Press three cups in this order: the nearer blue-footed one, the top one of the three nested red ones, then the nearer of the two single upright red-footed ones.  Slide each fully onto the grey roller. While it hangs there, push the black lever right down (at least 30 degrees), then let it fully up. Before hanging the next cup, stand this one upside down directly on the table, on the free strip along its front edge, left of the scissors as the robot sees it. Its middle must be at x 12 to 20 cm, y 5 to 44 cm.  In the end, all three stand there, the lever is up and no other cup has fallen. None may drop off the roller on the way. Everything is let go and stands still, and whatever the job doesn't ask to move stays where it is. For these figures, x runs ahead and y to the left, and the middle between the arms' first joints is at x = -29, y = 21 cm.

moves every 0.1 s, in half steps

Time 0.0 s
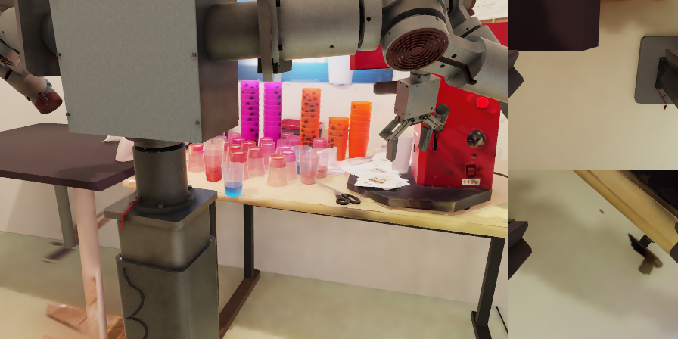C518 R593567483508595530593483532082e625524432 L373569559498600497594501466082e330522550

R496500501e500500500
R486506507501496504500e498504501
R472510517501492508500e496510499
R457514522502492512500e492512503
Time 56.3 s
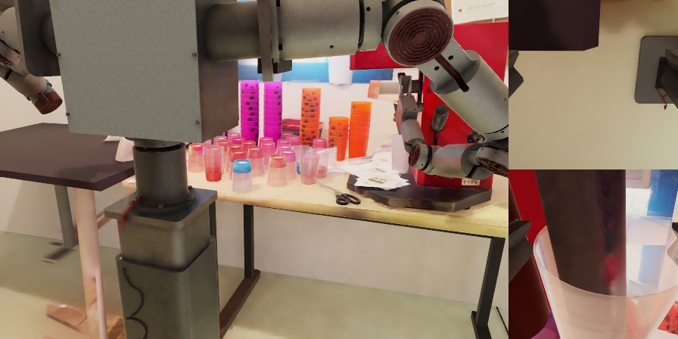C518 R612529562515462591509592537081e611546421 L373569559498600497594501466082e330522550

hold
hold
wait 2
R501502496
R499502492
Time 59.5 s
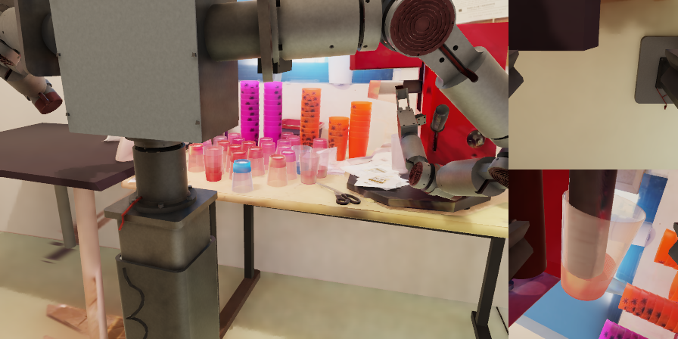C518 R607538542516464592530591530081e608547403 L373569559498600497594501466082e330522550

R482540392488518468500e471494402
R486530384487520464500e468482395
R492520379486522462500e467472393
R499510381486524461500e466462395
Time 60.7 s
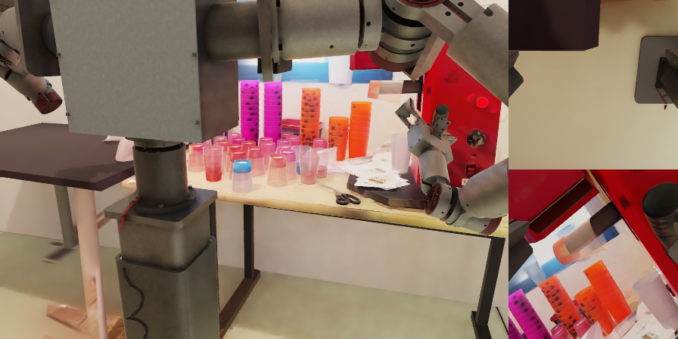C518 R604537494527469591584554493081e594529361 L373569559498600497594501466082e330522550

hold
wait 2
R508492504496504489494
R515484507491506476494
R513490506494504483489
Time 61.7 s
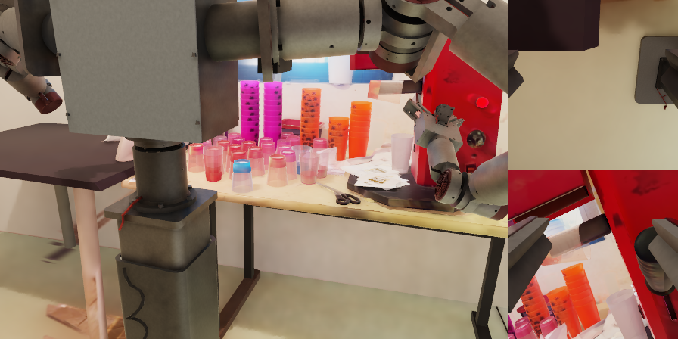C518 R609532496527471592593532483060e595526360 L373569559498600497594501466082e330522550

R515484507489508476489
R511490507495506485489
R513490506495506485489
R518484508489508476489
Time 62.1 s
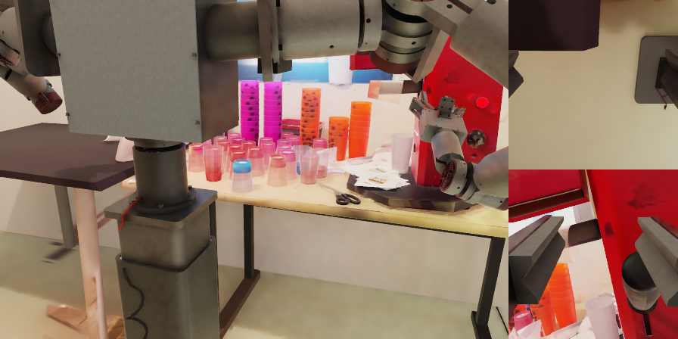C518 R612530498527473592596516476044e596525359 L373569559498600497594501466082e330522550

R510488505492504484489
R512500509495502493489
R519504517497502492489
R520502520497502491489
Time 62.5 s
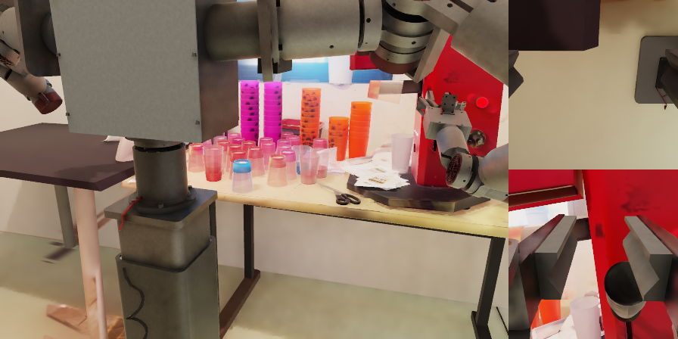C518 R615529500527474593596508474029e597525360 L373569559498600497594501466082e330522550

R520502520497502491489
R520504520497502491489
R520504520497502491491
R516502515497502492495
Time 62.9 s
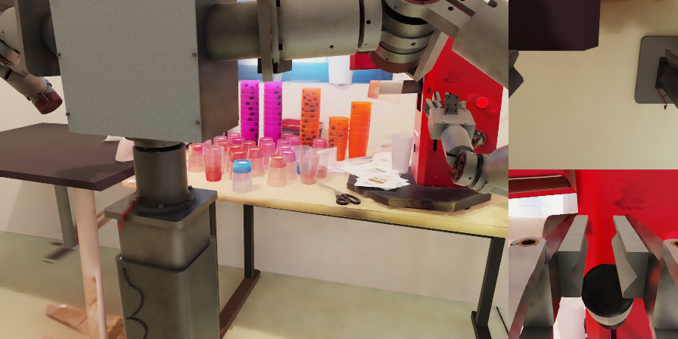C518 R619530504527475593596501472016e598527363 L373569559498600497594501466082e330522550

R507510502
R499520492
R495524487
R497526486
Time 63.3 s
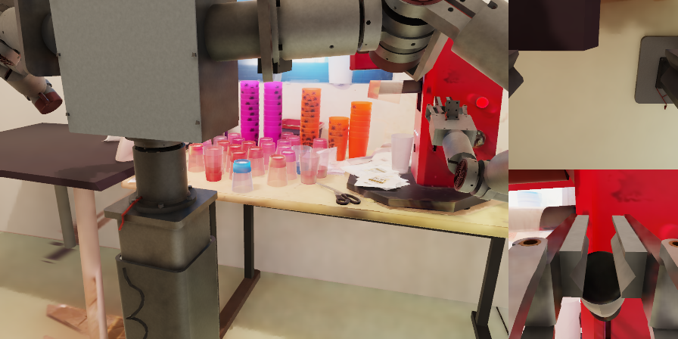C518 R620534503527475593596499472015e598527363 L373569559498600497594501466082e330522550

R497526486
R497526486
R495526487
R495526487
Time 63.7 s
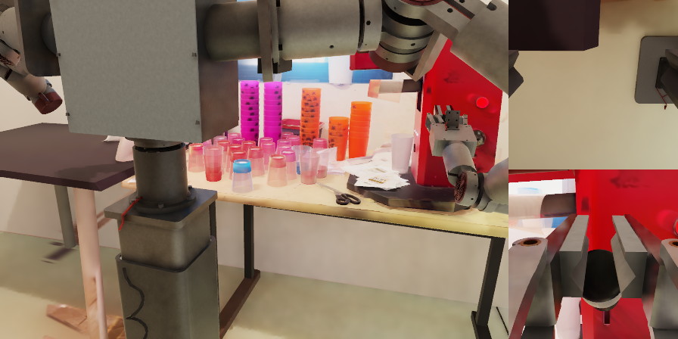C518 R619538500527475593596499472015e597528363 L373569559498600497594501466082e330522550

R497516492
R498518494
R499524492
R499528492
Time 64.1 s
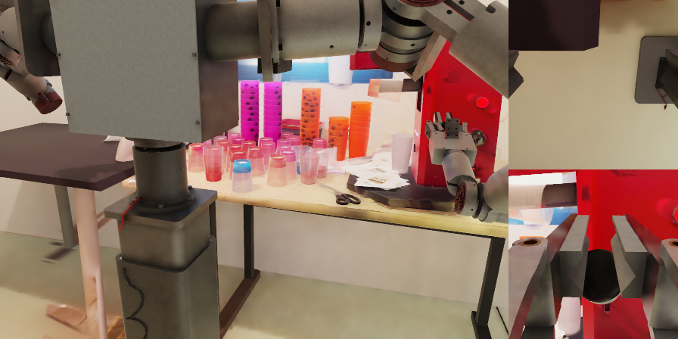C518 R619543498527474593596499472015e596529363 L373569559498600497594501466082e330522550

R497528492
R497528491
R498528490
R499528492
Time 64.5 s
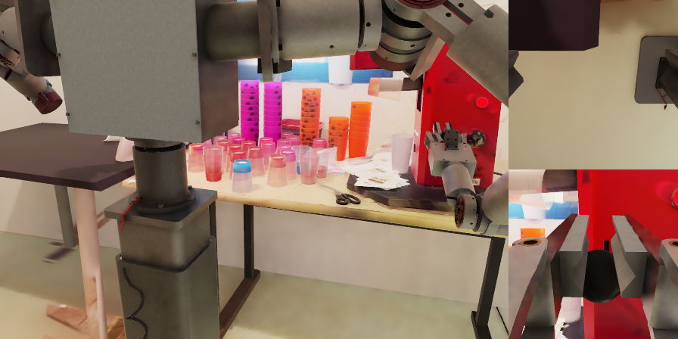C518 R618549496527475593596499472015e595531363 L373569559498600497594501466082e330522550

R499518496
R499518496
R499524496
R501528496
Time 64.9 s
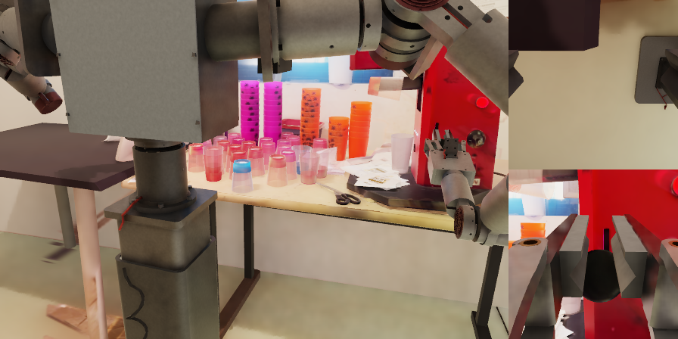C518 R618553495527475593596499472015e594533364 L373569559498600497594501466082e330522550

R501528496
R499528496
R499528496
R501528496
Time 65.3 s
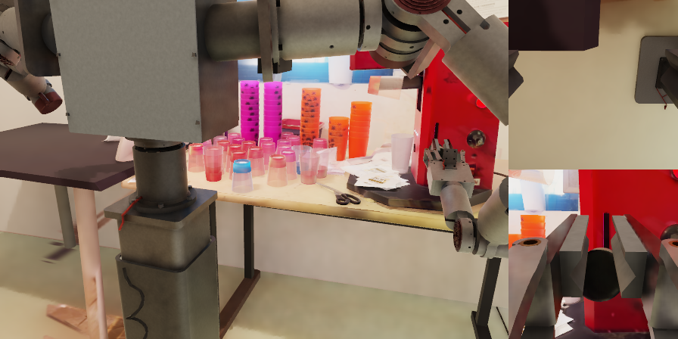C518 R618560494527475593596499472015e593536366 L373569559498600497594501466082e330522550

R499518498
R500518500
R500524500
R500528500
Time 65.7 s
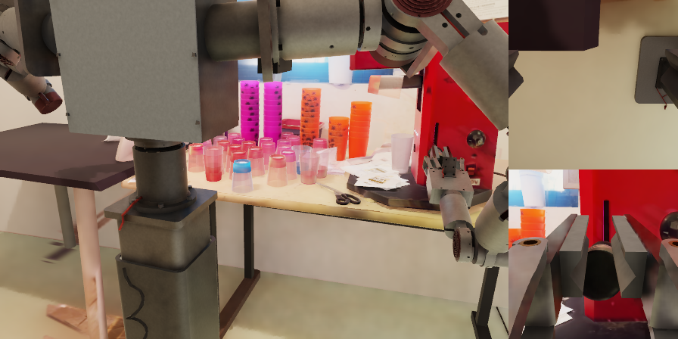C518 R618564493527475593596499472015e592539368 L373569559498600497594501466082e330522550

R503528501
R503530501
R500528500
R500528500
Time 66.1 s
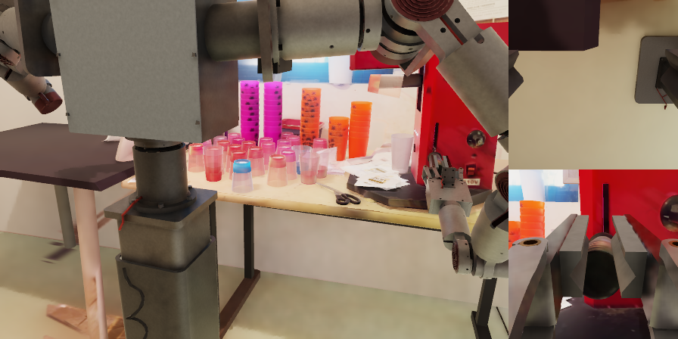C518 R618570493527475593596499472015e591542371 L373569559498600497594501466082e330522550

R501518502
R501494502
R498476501
R500472500
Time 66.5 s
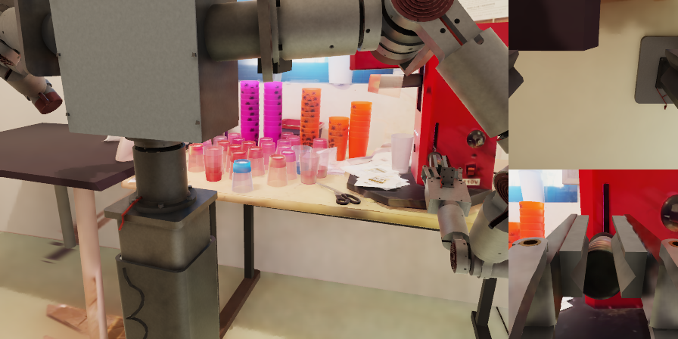C518 R618569494527475593596499472015e591542371 L373569559498600497594501466082e330522550

R500474500
R499474498
R499474498
R500474500
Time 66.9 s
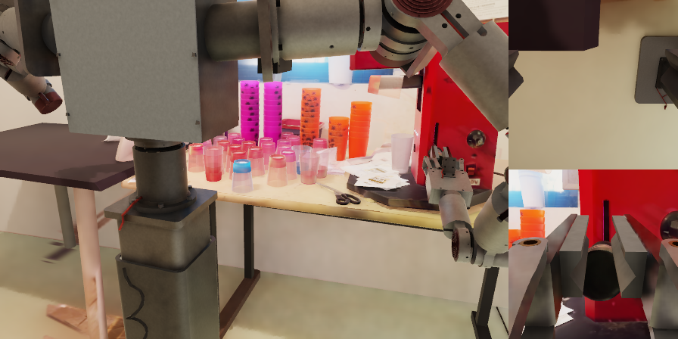C518 R618563494527475593596499472015e592538368 L373569559498600497594501466082e330522550

R500484500
R500484500
R499476504
R499472504
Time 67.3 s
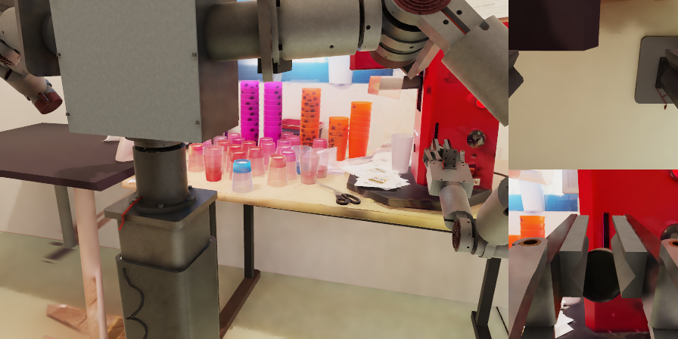C518 R618558494527475593596499471015e593536366 L373569559498600497594501466082e330522550

R501474504
R501474504
R499474504
R499474504
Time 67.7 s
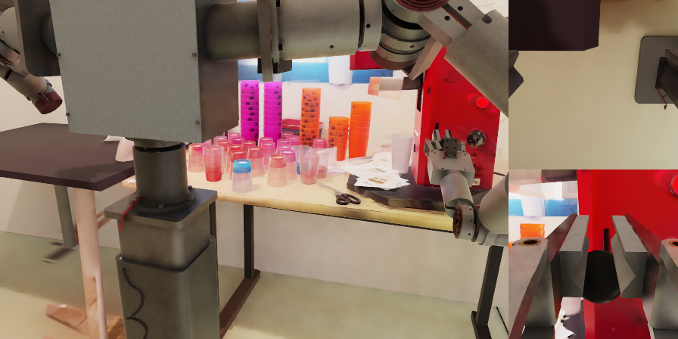C518 R618552495528474593596499471015e594533364 L373569559498600497594501466082e330522550

R501484502
R501484504
R501478508
R502474510
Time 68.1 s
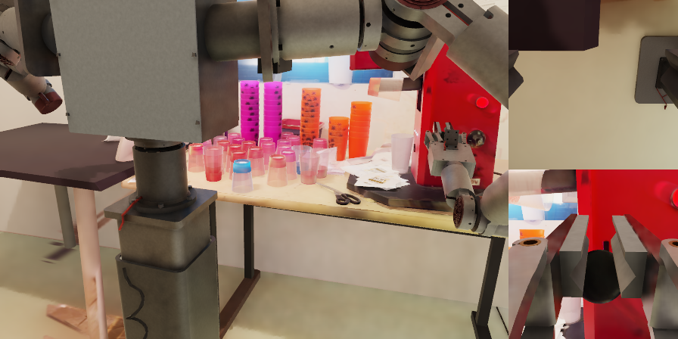C518 R618548497528474593596499471015e595531363 L373569559498600497594501466082e330522550

R502474510
R503474509
R503476508
R501476508
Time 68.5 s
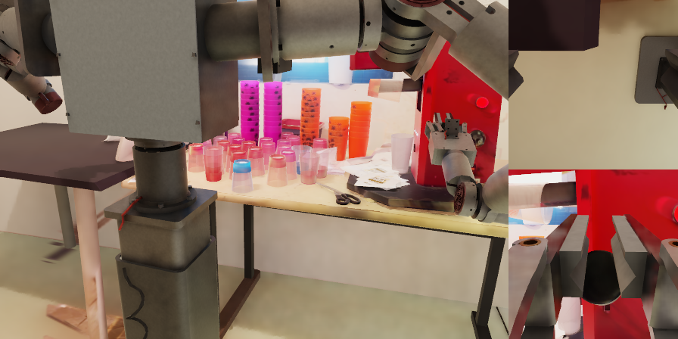C518 R619542499527475593596499471015e596529363 L373569559498600497594501466082e330522550

R500484506
R501484508
R502480512
R503476514
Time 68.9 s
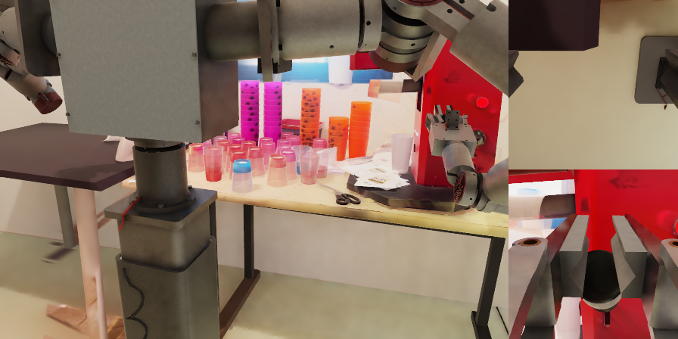C518 R619538501528474593596499471015e597528363 L373569559498600497594501466082e330522550

R503476514
R503476514
R503478514
R503476514
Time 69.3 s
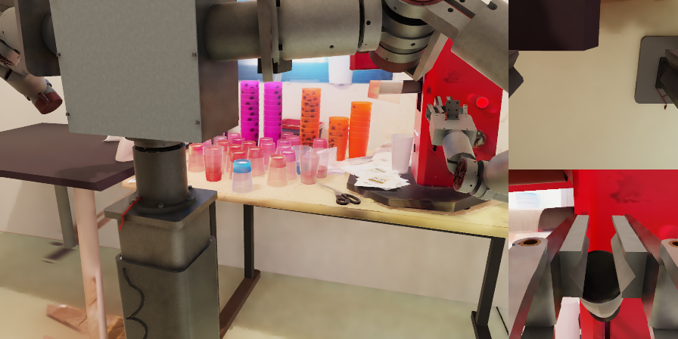C518 R620533503528474593596499471015e598527363 L373569559498600497594501466082e330522550

R503476514
R503484508
R499492504496506489510
R495494504492512477510
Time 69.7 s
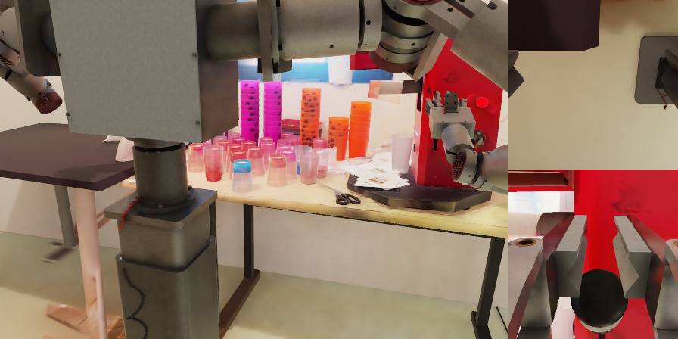C518 R620530505528475593595492469020e597528363 L373569559498600497594501466082e330522550

R495492504493514475519
R495490504493514475513
R495490504493514475519
R494492502493514475513
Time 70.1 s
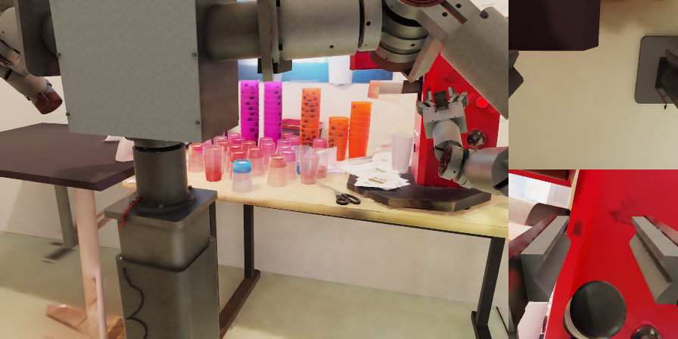C518 R619528506533475591587471460043e589534363 L373569559498600497594501466082e330522550

R494492502493514475520
R493492505493514475513
R493492505493514475520
R495490504496514476513
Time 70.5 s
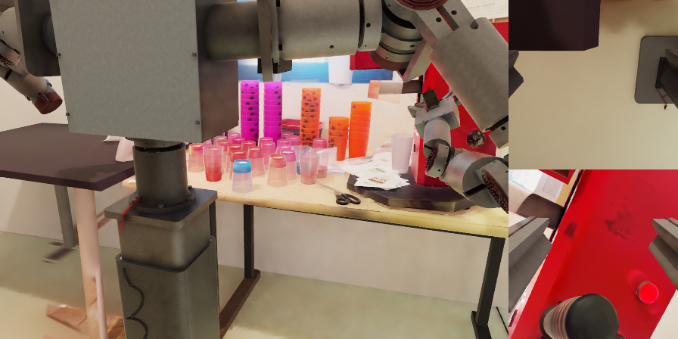C518 R617527507537473589575452454066e580540364 L373569559498600497594501466082e330522550

R495490504495514474520
R495492504493514475513
R496496501495508487508
hold
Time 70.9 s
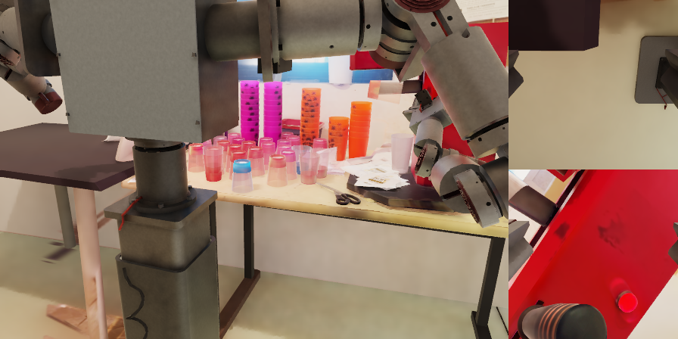C518 R617526507540471587564440451081e574544366 L373569559498600497594501466082e330522550

hold
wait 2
R501502504499500498500e501504504
R505508509497506492500e493514515
R507516519496512482500e481528530
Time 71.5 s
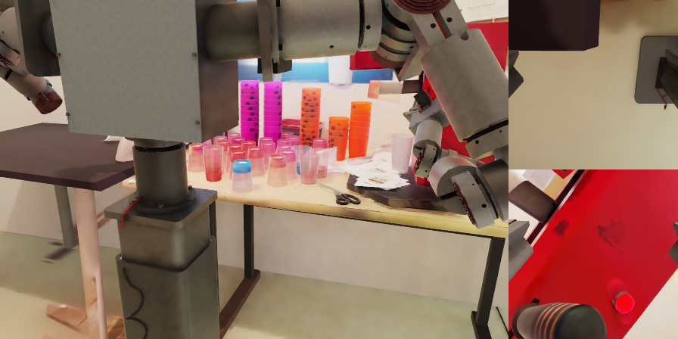C518 R617527509541470586559436450081e573546369 L373569559498600497594501466082e330522550

R506524530494516479500e470540545
R500528542490518474500e462548559
R490532555488520472500e455550570
R478532568485520469500e451548582
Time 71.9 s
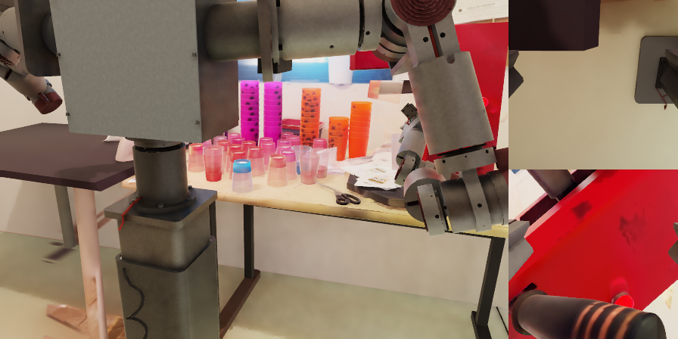C518 R617534518546469583536421451081e565555381 L373569559498600497594501466082e330522550

R464526581485516471500e447544589
R450520591485514469500e447536594
R437510595485512469500e449528593
R426500595486508473500e451518588
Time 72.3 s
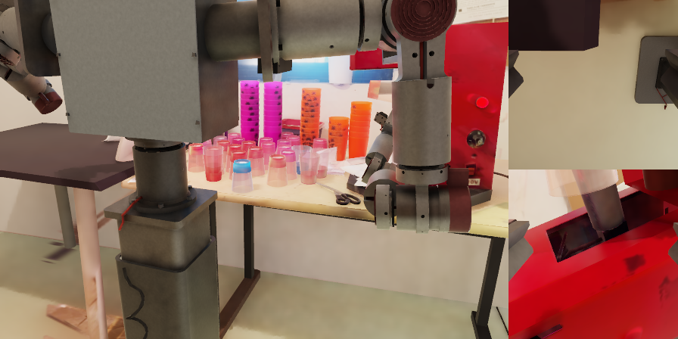C518 R606539536547469582510409460081e555562399 L373569559498600497594501466082e330522550

R423492587489504476500e456510578
R429486575492502479500e462504565
R444486557494500483500e473500548
R465488532497500491500e484500527
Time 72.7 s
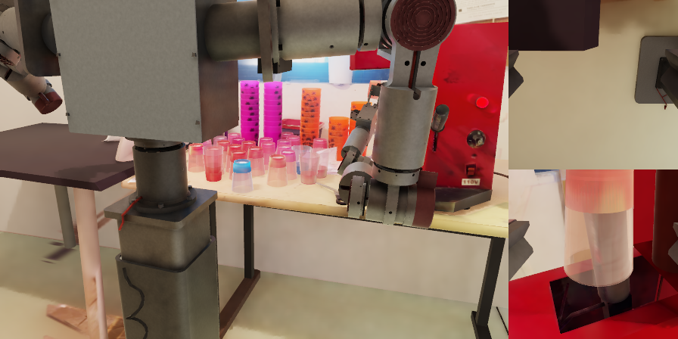C518 R594537549544467584495406466081e548563411 L373569559498600497594501466082e330522550

R485494512e493500511
R497498503
hold
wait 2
R504496511503500501495
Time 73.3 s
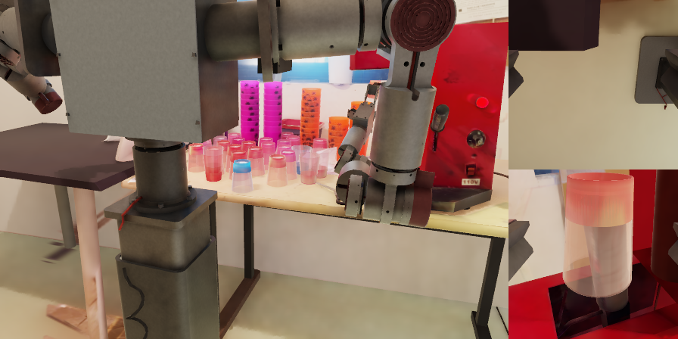C518 R592537551544467584495406466081e548563412 L373569559498600497594501466082e330522550

R508492521503500501495
R511488526
R511488526504500499500
R511488526
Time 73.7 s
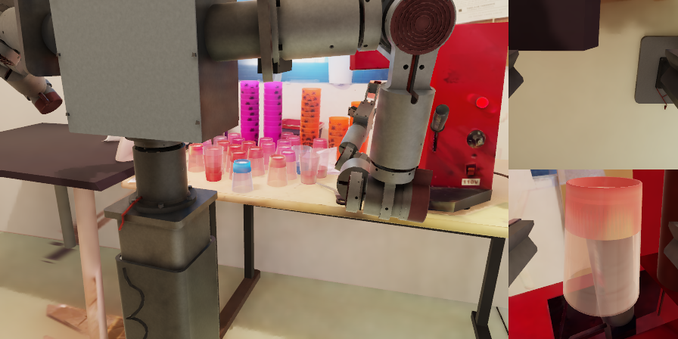C518 R594535556544466583495407464077e549563418 L373569559498600497594501466082e330522550

R511488526504502501500
R506492517
R507490514
R511490519
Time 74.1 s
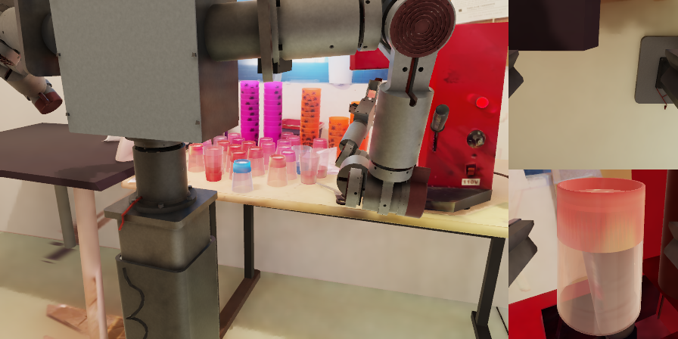C518 R596533560545465582495407463077e550563423 L373569559498600497594501466082e330522550

R513488523
R513486525
R513488525
R509492514500500500494
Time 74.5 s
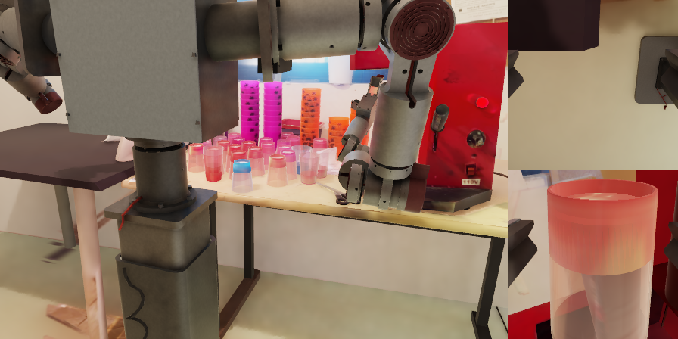C518 R598531564545465582495407463076e552563427 L373569559498600497594501466082e330522550

R503496503500500500494
R500498500500500500489
R500500500500500500489
R500500500500500500489
